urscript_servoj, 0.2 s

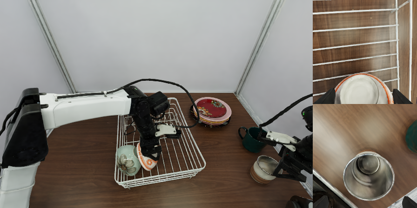R joints -17 59 48 -76 -11 -63, 154 -416 121, 11 16 -98, 73 -69 -3, 92. L joints -55 122 106 -65 15 29, 223 7 98, -13 -27 -95, -99 -6 15, 73. Camera -87 5 582, 77 0 -63, 0 -100 0
servoj([-0.2936, 1.0339, 0.8412, -1.3193, -0.1846, -1.1052]) # right
rq_move(4) # right
servoj([-0.9622, 2.1363, 1.8492, -1.1297, 0.2605, 0.5100]) # left
rq_move(56) # left

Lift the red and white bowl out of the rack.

servoj([-0.2985, 1.0305, 0.8978, -1.3535, -0.1846, -1.1184]) # right
rq_move(1) # right
servoj([-0.9639, 2.1483, 1.8422, -1.1091, 0.2412, 0.4899]) # left
rq_move(57) # left
